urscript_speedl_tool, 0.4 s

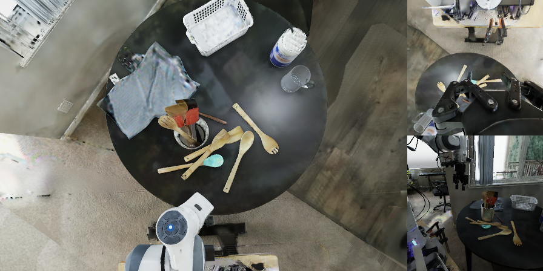R -27 981 -217, 11 98 -18, -99 10 -8, 73. Camera 1390, 0 100 7, 100 0 0

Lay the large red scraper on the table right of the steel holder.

speedl(in_tool([-0.106, -0.002, 0.041, -0.05, -0.18, -0.03]), a=5)
rq_move(57)
